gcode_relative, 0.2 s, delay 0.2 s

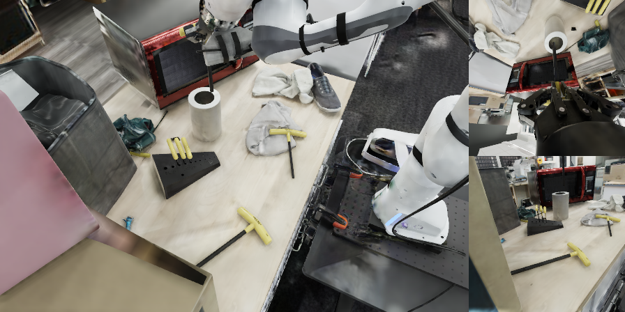R 628 21 365, 48 -43 -76, 67 74 0, 15. Camera 246 659 824, 26 -56 -79, -90 -43 0

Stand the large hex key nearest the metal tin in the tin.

G91 G1 X1.5 Y-0.3 Z0.8 A-0.2 B-0.4 C0.0 S0.2
